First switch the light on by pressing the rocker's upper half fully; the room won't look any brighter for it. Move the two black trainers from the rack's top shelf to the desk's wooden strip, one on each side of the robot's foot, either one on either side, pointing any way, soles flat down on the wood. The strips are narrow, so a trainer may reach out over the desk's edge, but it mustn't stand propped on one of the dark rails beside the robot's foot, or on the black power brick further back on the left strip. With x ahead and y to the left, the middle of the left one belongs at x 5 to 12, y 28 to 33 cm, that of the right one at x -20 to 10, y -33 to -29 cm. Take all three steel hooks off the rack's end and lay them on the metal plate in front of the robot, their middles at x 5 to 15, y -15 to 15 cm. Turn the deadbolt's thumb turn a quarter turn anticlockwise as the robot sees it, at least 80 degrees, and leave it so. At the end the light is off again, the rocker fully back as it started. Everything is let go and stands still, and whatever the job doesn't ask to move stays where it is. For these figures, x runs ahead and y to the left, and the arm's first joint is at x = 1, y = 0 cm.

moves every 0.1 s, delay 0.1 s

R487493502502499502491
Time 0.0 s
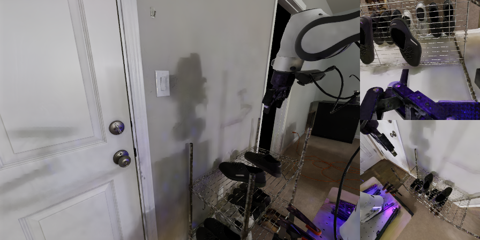C515 R599536404497596526415512449087e665472286

R473487504503499503491
R461480507505498505493
R465482506504499504500
R462480508504499505492
R460479509504499505492
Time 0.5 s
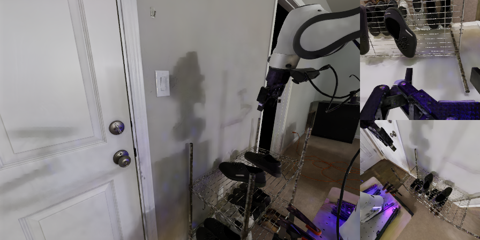C515 R591533405493595531416511447078e665471287

R454476510504499506491
R463481508503500505500
R462480508503500505491
R459479509503499505491
R454476510504499506491
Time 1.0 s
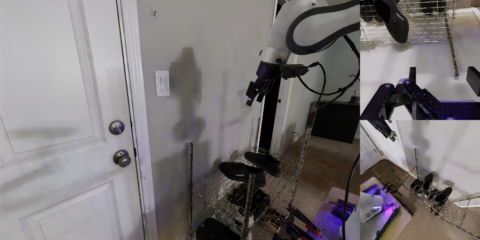C515 R578527407487593536417509445065e663469291

R462480508503499505500
R461480509503500505491
R458479509503499505491
R453476510504499506493
R462480508503499505500
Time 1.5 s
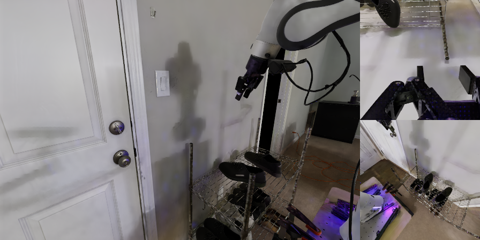C515 R565520409481589540418508444052e659466295

R460480508503499505491
R458479509503499505491
R452476509504499506494
R461480508503499505500
R460480508503499505491
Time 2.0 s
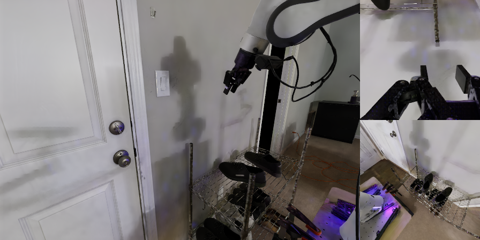C515 R552513411475586545419506442043e655463300

R458478510503499506491
R453475510504499506493
R462480509503500505500
R461480510503499505491
R459478512504499505491
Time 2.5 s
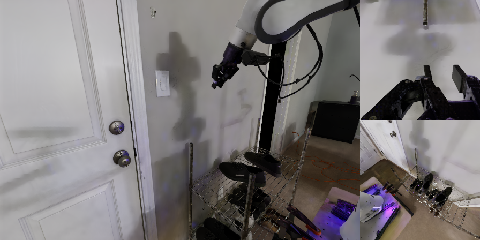C515 R539507412468582548420504440033e650460304

R455475513505499505493
R464480512504500504500
R463479513505500504492
R461477515506500504492
R456474516507500505491
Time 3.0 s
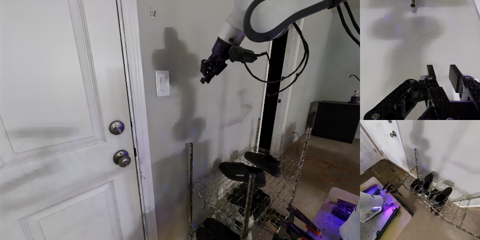C515 R526501414462578550421501438021e645458310

R465479514505500504500
R463479514505500504491
R461477515505500504491
R457475515506499505491
R463478513505499504500
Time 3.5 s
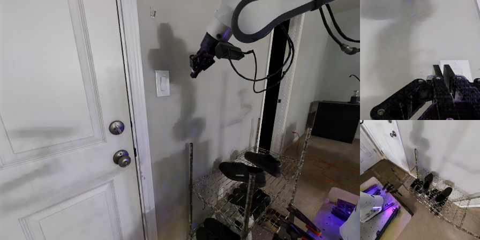C515 R513495416457572554423501437008e639457315

R467480513504500504491
R471482513504500504491
R473482512504500504493
R476484511503500503500
R479485510503500503500
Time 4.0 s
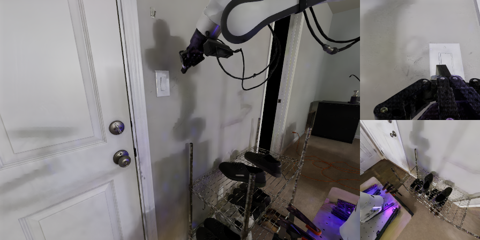C515 R503490418453568556424500435000e634457320

R482486510503500502500
R484487509503501502500
R486488509502501502500
R486489508502501502500
R486489508502500502500
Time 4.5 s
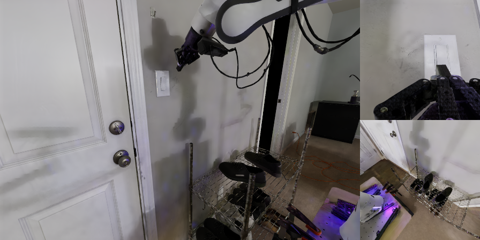C515 R498488419451566557424500435000e631457323

R489490508502500502500
R491491507
R494492507
R495493506
R496493506
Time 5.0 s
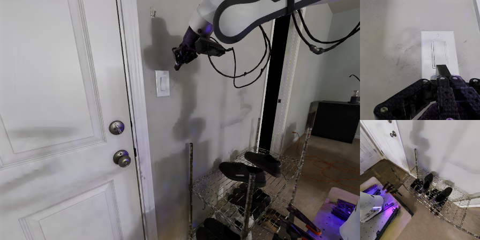C515 R496487419450566557425500434000e630457325

R496493506
R496494505
R497496503
R498498502
hold
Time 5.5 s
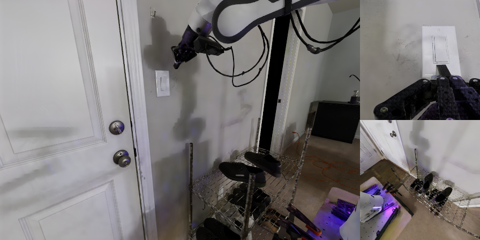C515 R495485420450565558424500435000e629457325

hold
hold
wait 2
R492511504
R483522509
R475530512
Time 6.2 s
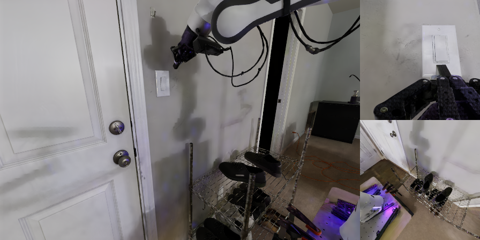C515 R494486421450564558424500435000e628457327

R472533514
R475526513
R478520513
R482513511
R484510509
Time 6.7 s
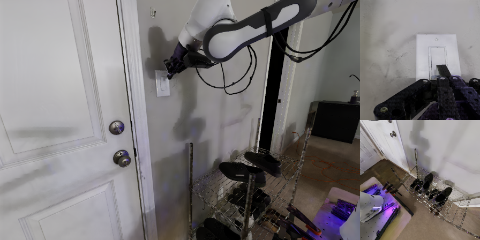C515 R486497425451565558424500435000e623458335

R487507506
R489504506
R490502506
R491500506
R491500506
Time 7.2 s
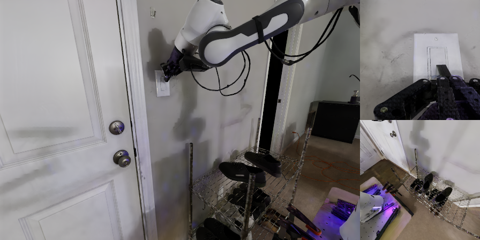C515 R483499428450564558424500435000e620460340

R491501506
R491502506
R493502503
R495502501
R496502500
